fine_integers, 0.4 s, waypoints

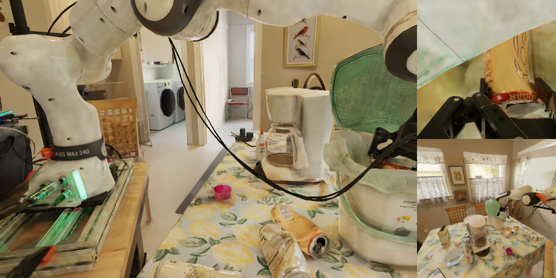R 707 -212 157, 4 52 -85, -78 55 30, 58. Camera 260 -633 383, 12 96 -27, 99 -14 -4
70697,-21226,15685,-11892,25271,6868,5806

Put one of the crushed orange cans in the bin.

70122,-21184,14750,-11538,25379,7281,5782
